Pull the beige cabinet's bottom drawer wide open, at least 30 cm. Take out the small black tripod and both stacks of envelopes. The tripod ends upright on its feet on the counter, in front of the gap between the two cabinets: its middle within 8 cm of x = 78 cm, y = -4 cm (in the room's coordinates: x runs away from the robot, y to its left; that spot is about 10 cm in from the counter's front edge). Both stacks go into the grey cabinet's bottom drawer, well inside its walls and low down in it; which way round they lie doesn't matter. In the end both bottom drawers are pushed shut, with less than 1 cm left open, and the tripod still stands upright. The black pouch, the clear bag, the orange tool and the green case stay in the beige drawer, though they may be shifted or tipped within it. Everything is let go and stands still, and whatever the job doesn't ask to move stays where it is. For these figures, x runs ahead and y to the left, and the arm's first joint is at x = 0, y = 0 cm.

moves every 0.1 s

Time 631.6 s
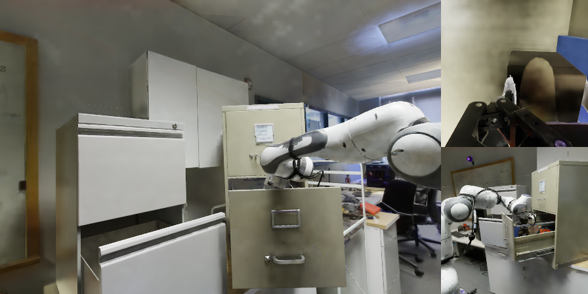C498 R535576456466594502406466501065e600502343

R502513500496501495460
R502516500496502494460
R502516500496502495460
R502517500496502495460
R502516500496502495460
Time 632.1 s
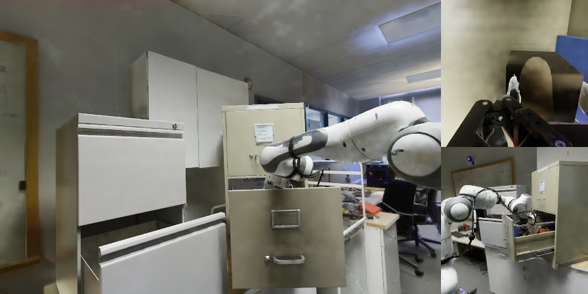C498 R535576456466594502406466501060e600502343

R502516500496502495490
R502516500496502495490
R502516500496502495490
R502516500496502495490
R502511500496502495490
R502506500496502495490
R502501500496502495490
R502496500496502495490
R503484501497502495490
R504472502499502495490
R505456505502503495490
R507444507504504495490
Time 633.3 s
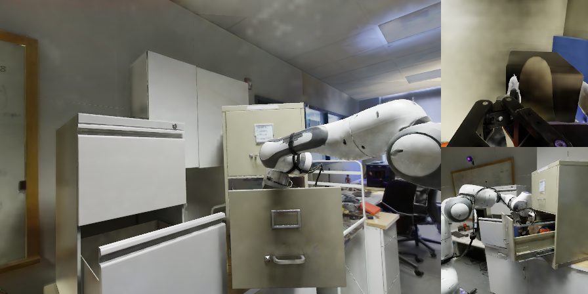C498 R535572455467594501406467502060e600502343

R508436506505504496490
R509433505505504496490
R510433505506505496490
R511435505506505496490
R510453505504505496490
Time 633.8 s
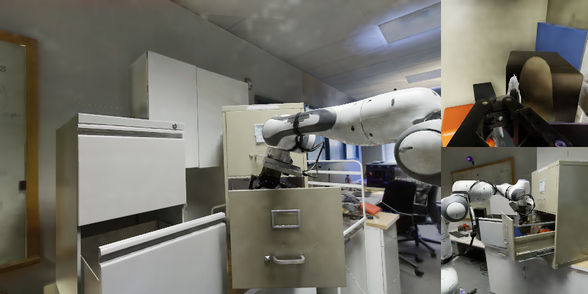C498 R537549457467594510406467501060e601501340

R508471504502504496490
R506486504500504496490
R505493504499503496490
R505494503499503496490
R505493504499503496490
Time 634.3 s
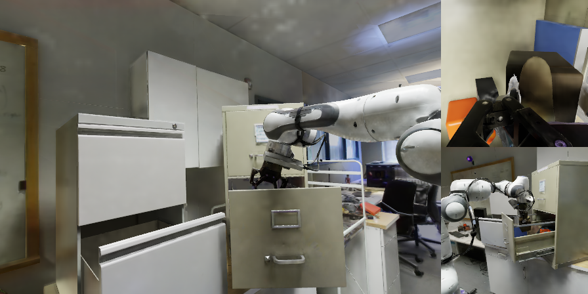C498 R538545457468594511405468501060e601501339

R503493504500503497490
R500494504
R499497503
hold
hold
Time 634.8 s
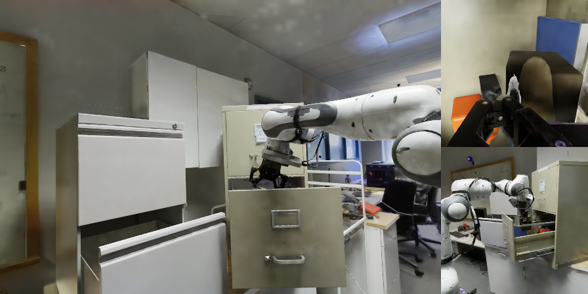C498 R538543458471595512405471504060e600501341

hold
hold
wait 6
R500478492505501497490
R499455486509503494490
R498435480513504492490
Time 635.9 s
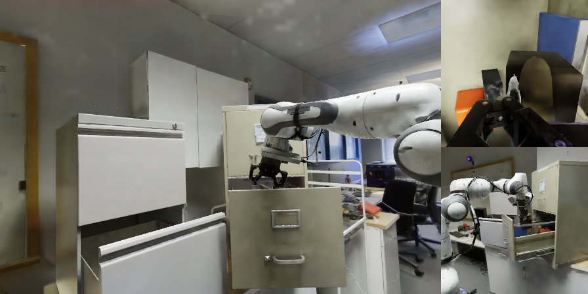C498 R538538457475595517403474504060e600501339

R496424474514505491490
R494423473515506491490
R492426475514507491490
R477437476512508495490
R463447477509509498490
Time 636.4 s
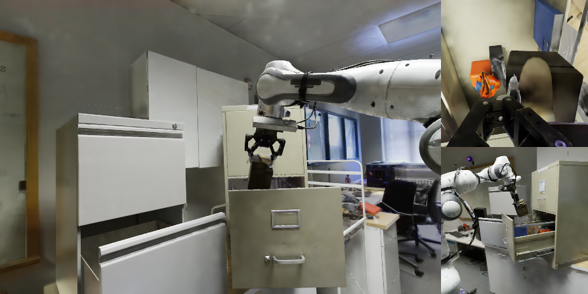C498 R536511447486593534402483507060e601500332

R454465482506509502490
R450480487503508504490
R450490493501507505490
R463497500500505504490
R463499500499505505490
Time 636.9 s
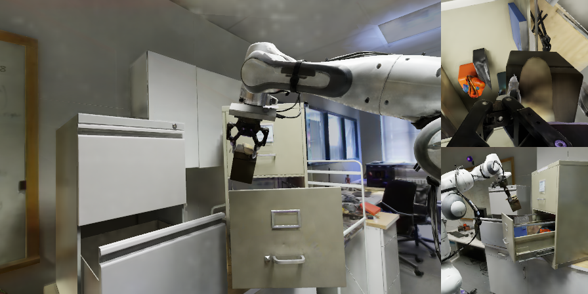C498 R519502438486590540404478516060e596500334

R461499497499506505490
R455498493498506506490
R462498494499505505490
R461501493498505505490
R460504493498506506490
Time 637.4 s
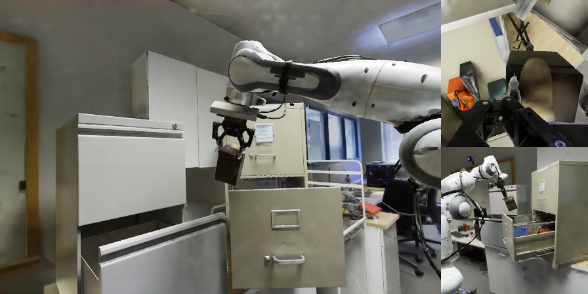C498 R506502434483590539407472523060e591502337

R455506491497506506490
R463505494498505505490
R462508494498505505490
R461510493497506506490
R456513491496507507490
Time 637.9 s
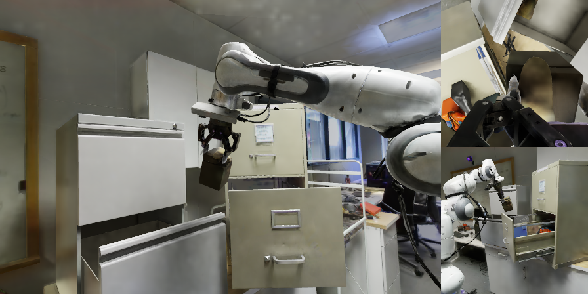C498 R493505429480591537411467532060e586504340

R463510494497505505490
R461512494497505506490
R459514494497506506490
R455517492496507507490
R463513495497505506490
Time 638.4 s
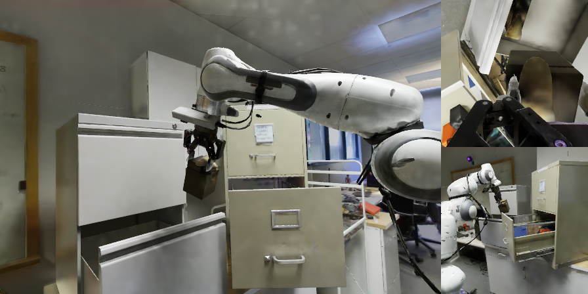C498 R480510424478592533416465541060e581506342

R461514495497505507490
R459515494496506507490
R455517491496507508490
R462514493497505507490
R460515493496505507490
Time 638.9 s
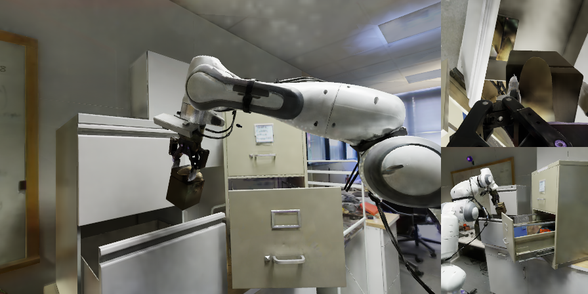C498 R468516419475592530421462549060e576509344

R459515493496506508490
R455517491495506508490
R462514493496505507490
R460515492496505507490
R458516491495506508490
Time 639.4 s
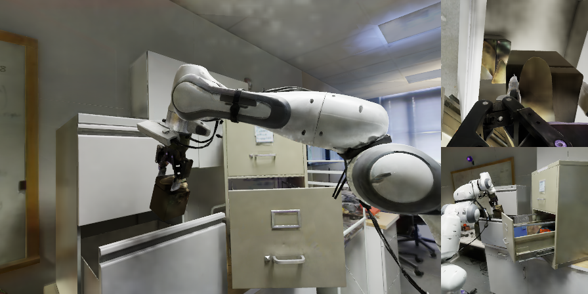C498 R456523415471592527428461557060e571512345

R454518489495507509490
R462514492496505507490
R463518493496504506490
R463522494495504506490
R460526493495505506490
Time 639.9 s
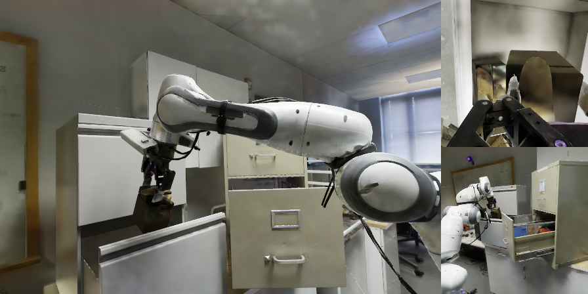C498 R446529411469592524433460563060e566515346

R467521495496504505490
R469526496496503504490
R472529498496503503490
R471535498496503502490
R473541499496502501490
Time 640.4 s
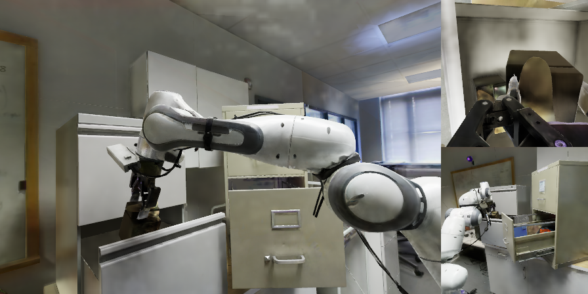C498 R436542408469593520437464568060e560520347

R476545501497501499490
R479546503497500499490
R483547505498500498490
R486547505498499497490
R488547505498499496490
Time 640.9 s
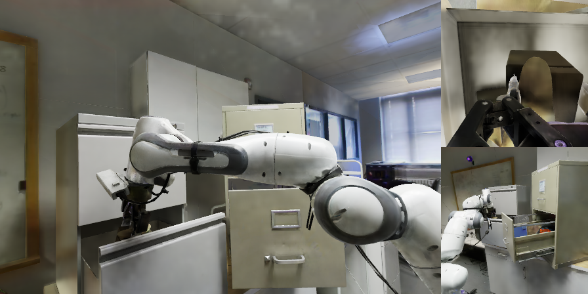C498 R430559408474595516435470570060e555526350

R489547505498499496490
R488548505498499496490
R488546506499498496490
R489547506498498496490
R490545505498498496490
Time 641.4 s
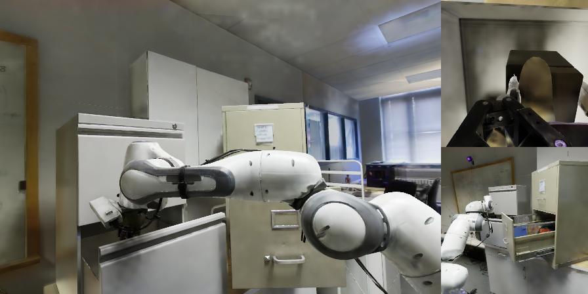C498 R428578408481597513432478570060e551532352

R492540505498498497490
R496534504497498497490
R498527504497498498490
R500522503497498498490
R501518502497498498490
